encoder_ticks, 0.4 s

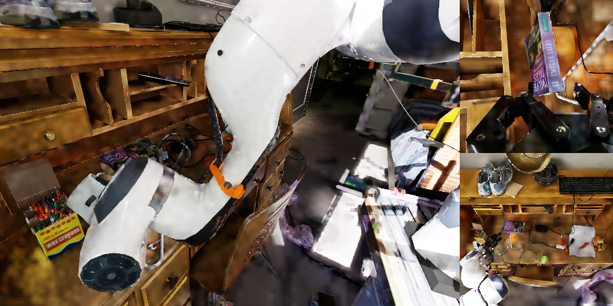R joints 20 60 4 -84 -98 108 52, 758 77 87, 62 -76 -21, -13 17 -98, 58. Camera 369 458 445, 25 -84 -48, -94 -32 7
2270,2726,2093,1089,930,3281,2644,58

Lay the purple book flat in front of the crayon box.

2271,2732,2089,1093,919,3280,2649,58
